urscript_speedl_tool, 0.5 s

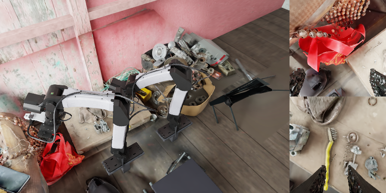R -146 962 792, -35 92 16, 46 2 89, 33. L -406 810 535, -33 94 3, 11 1 99, 93. Camera 1064, 0 74 68, 100 0 0

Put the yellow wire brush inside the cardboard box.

speedl(in_tool([-0.101, -0.042, 0.033, -0.01, -0.07, -0.10]), a=5) # right
rq_move(170) # right
speedl(in_tool([0.000, 0.000, 0.000, 0.00, 0.00, 0.00]), a=5) # left
rq_move(0) # left
